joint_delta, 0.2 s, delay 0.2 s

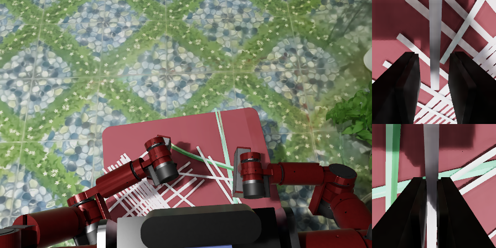R joints 138 -87 8 97 49 -98 7, 265 -170 75, 0 0 -100, -99 16 0, 7. L joints -105 -112 157 -81 -6 107 35, 319 94 81, 0 0 -100, -97 26 0, 22. Camera 13 19 1246, 38 -2 -93, -6 -100 -1

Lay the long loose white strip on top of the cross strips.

R507498509513508485507493 L500500500500500500500499
